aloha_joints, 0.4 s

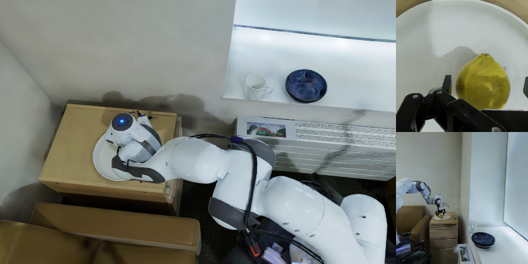R joints 29 60 -12 -73 14 140 -64, 728 271 237, 13 4 -99, -96 25 -12, 84. Camera 205 331 1321, 35 -28 -89, -64 -77 -1
[0.505, 1.048, -0.203, -1.274, 0.236, 2.442, -1.109, 1.00]

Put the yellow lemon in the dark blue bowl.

[0.494, 1.088, -0.193, -1.235, 0.248, 2.467, -1.109, 1.00]
